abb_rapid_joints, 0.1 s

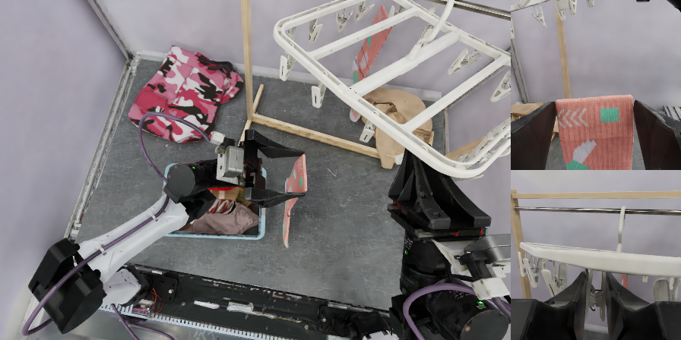R joints 22 54 58 28 9 -6, 311 -202 505, 83 19 52, 22 -98 1, 17. L joints -34 94 60 65 44 -22, 300 -55 364, 12 -92 38, -99 -13 0, 74. Camera 149 0 858, 28 5 -96, 17 -99 0
T_ROB_R: MoveAbsJ [21.9,53.8,57.6,27.8,8.5,-5.8], vmax, fine, tool0;
T_ROB_R: g_MoveTo 17.2;
T_ROB_L: MoveAbsJ [-34.3,93.7,59.6,64.8,43.6,-21.5], vmax, fine, tool0;
T_ROB_L: g_MoveTo 73.6;

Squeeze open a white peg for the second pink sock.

T_ROB_R: g_MoveTo 3.6;
T_ROB_L: MoveAbsJ [-34.3,94.0,59.6,64.4,43.7,-21.4], vmax, fine, tool0;
T_ROB_L: g_MoveTo 63.4;
